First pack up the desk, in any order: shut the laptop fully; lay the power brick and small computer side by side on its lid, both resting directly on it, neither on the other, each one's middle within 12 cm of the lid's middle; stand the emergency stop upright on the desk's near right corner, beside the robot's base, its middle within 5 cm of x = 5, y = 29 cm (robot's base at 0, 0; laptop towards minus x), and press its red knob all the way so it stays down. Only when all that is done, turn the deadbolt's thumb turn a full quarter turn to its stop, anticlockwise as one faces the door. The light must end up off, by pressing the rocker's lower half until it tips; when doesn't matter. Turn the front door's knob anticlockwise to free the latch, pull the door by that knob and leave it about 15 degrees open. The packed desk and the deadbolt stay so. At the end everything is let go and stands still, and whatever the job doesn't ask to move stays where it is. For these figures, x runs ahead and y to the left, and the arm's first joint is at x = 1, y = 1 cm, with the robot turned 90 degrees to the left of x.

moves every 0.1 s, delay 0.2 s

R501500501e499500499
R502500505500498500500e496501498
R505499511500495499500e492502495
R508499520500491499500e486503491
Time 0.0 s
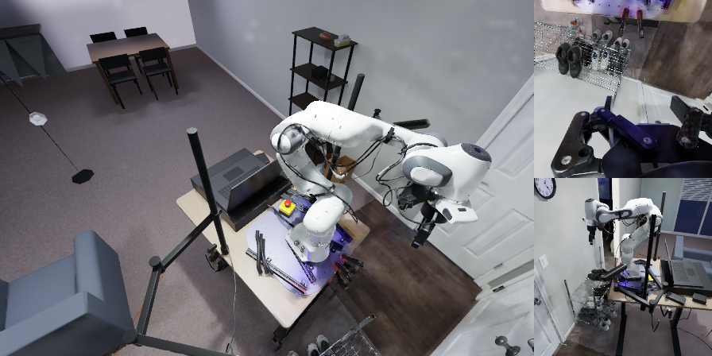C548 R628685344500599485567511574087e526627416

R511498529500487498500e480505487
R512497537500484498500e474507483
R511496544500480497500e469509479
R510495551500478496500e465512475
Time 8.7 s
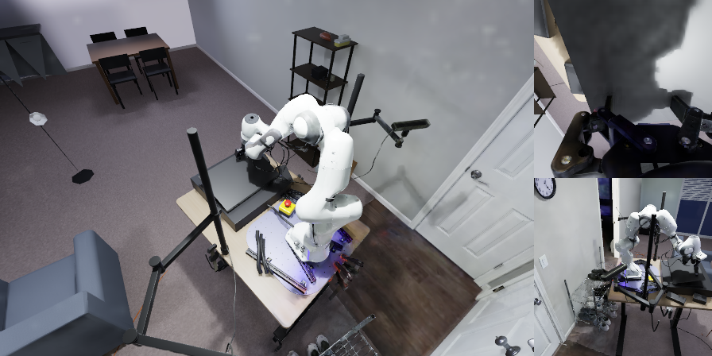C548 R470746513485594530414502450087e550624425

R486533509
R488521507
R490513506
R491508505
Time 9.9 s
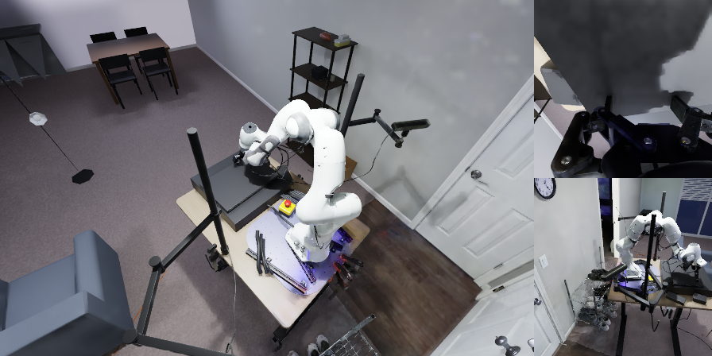C548 R465759517483594530413500451087e545632434

R501505498
R502505497
R502505497
R502505497
R502505497
R502505497
R502505497
R503492498
R503480499
R511465504498502499500
R519450509497504498500
R535443518496507497500
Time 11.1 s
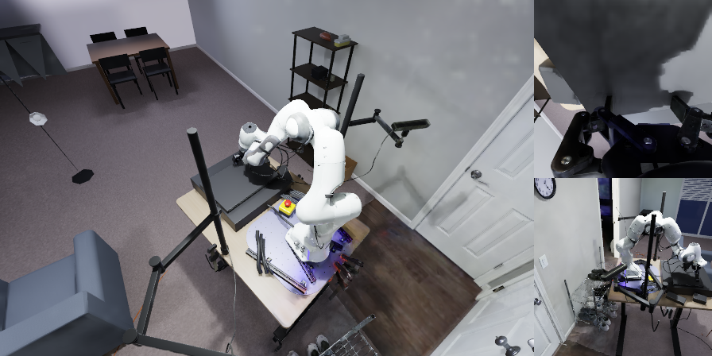C548 R465759517482594530413500451087e545632434

R549443524496509497500
R554451525495509497500
R554461523495509497500
R543470516495507498500
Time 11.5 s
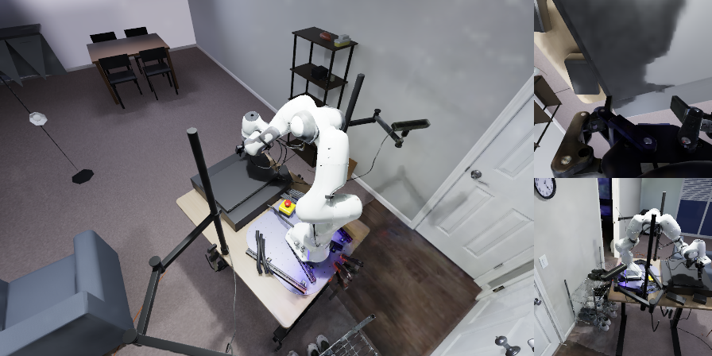C548 R473747525487595529408499460087e549629432

R532476510495505498500
R518481502496502499500
R508484496497499500500
R503486493498498500500
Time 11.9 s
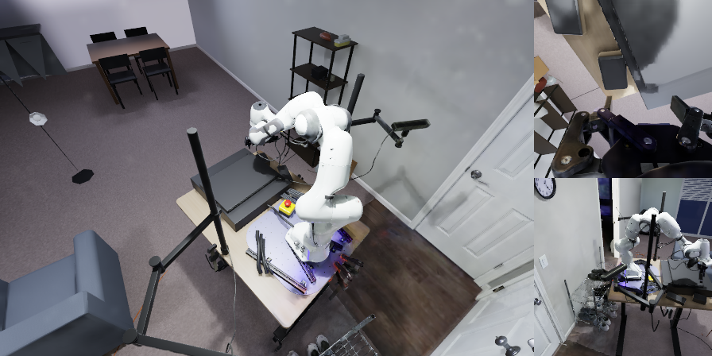C548 R486741533492596527405501469087e553627430

R502487492498498500500
R502487492498498500500
R502487492498498500500
R503487493
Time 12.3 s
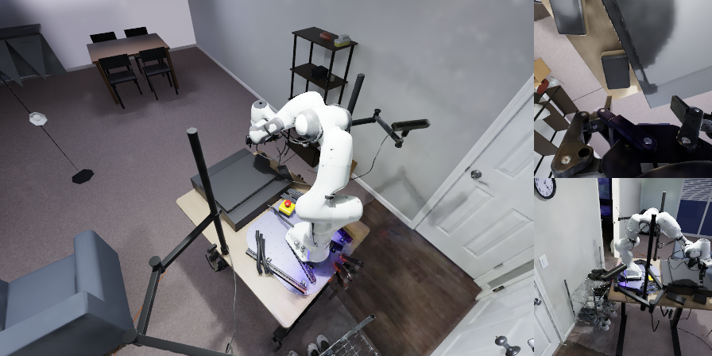C548 R487741533492596526405501470087e553627430

R503489495
R504493496
R503499497
R502503497
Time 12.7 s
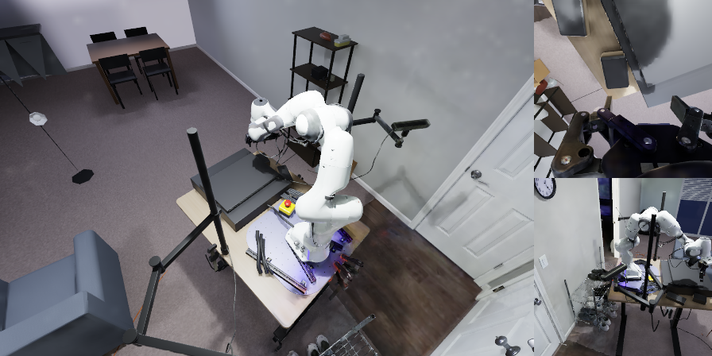C548 R487737532492597525405500469087e554626429

R501504497
R500503498
hold
hold
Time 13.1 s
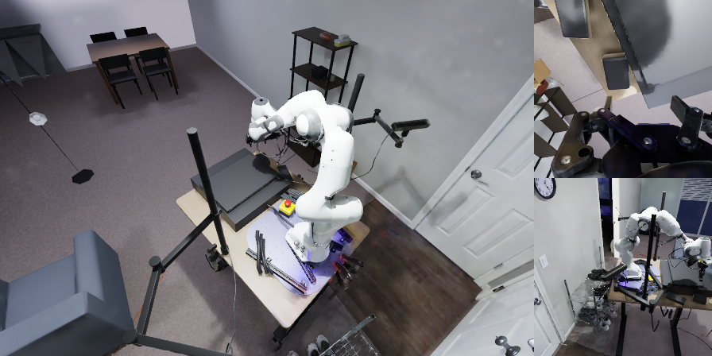C548 R488738531493597524405501469087e554625428

R499499502
R499499502
hold
hold
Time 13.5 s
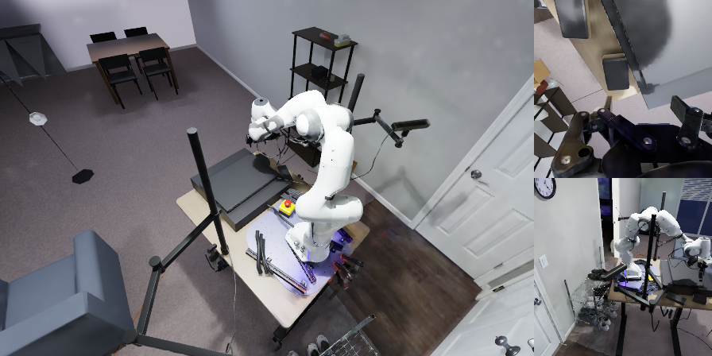C548 R487738531492597524405500468087e554625428

hold
hold
R501503502498500501500e500503504
R505512509495500502500e499509513
R511524518489499503500e498520525
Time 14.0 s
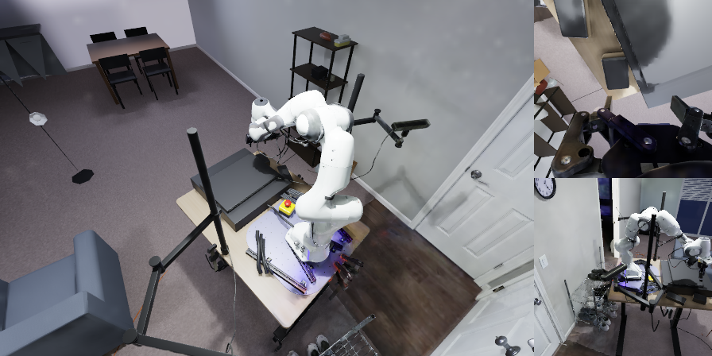C548 R487738531492597524405500469087e554625428

R516540528484498505500e495534540
R514555535480497507500e491549553
R507567538479495509500e486562560
R500573536481493511500e481569561
